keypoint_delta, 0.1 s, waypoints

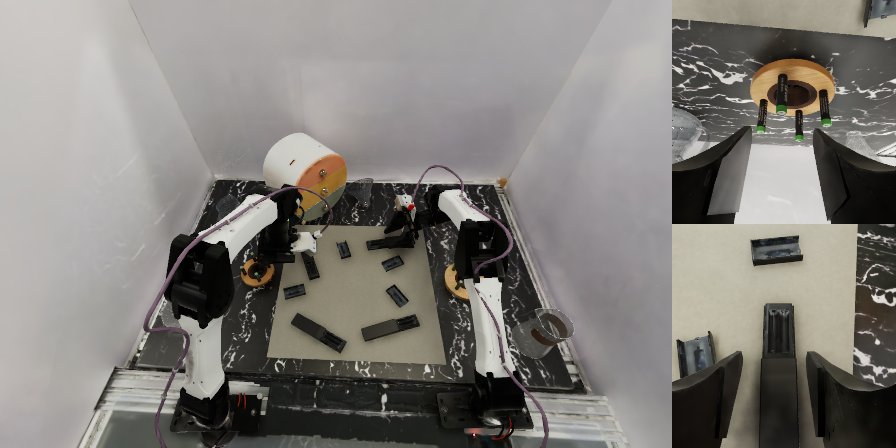R 150 771 557, -94 33 -10, -11 -1 99, 56. L -223 719 460, -16 99 2, 4 3 -100, 52. Camera 817, -2 78 62, 100 3 0

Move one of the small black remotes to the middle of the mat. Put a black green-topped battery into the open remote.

R497497498497494504499495495 L502519499496499502499501493
